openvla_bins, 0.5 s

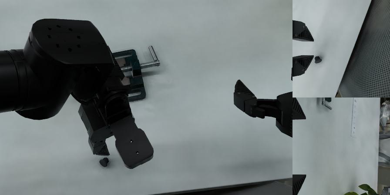R 231 -42 728, -19 -45 87, 97 -22 10, 108. L -67 96 747, 0 44 90, -90 40 -19, 31. Camera 771, 0 -44 -90

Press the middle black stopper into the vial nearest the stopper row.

128 128 128 128 128 128 255 121 136 125 128 158 192 75
